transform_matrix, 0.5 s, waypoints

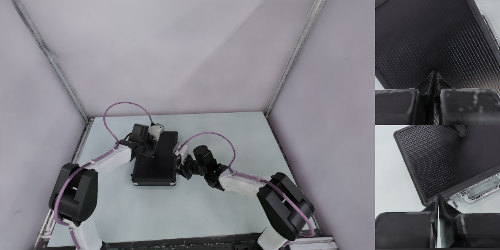R 320 15 110, 39 80 -45, 89 -46 -5, 0. L 440 123 84, 56 -36 -75, -54 -84 -1, 0. Camera -79 -14 869, 66 -3 -75, -5 -100 0
right matrix: 0.243 0.888 0.391 0.320 0.377 -0.458 0.805 0.015 0.894 -0.048 -0.446 0.110; gripper: 0.000
left matrix: 0.624 -0.541 0.564 0.440 -0.407 -0.841 -0.357 0.123 0.667 -0.006 -0.745 0.084; gripper: 0.000

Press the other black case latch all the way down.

right matrix: 0.269 0.834 0.482 0.337 0.392 -0.552 0.736 -0.006 0.880 -0.009 -0.475 0.106
left matrix: 0.648 -0.542 0.535 0.436 -0.419 -0.841 -0.343 0.124 0.635 -0.002 -0.772 0.078
